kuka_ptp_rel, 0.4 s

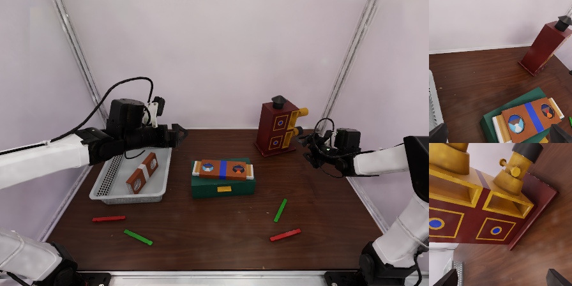R joints -2 95 42 27 -24 54, 446 -347 126, 84 38 -40, -16 -53 -83, 80. L joints -36 78 61 -8 -1 -19, 356 142 266, 74 -52 -42, -43 -85 29, 94. Camera -176 10 659, 77 0 -63, 0 -100 0

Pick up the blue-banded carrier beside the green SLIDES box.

R: PTP_REL {A1 2.30, A2 -4.15, A3 -4.55, A4 -0.01, A5 -6.86, A6 -13.11}
R: GRIP(84.9)
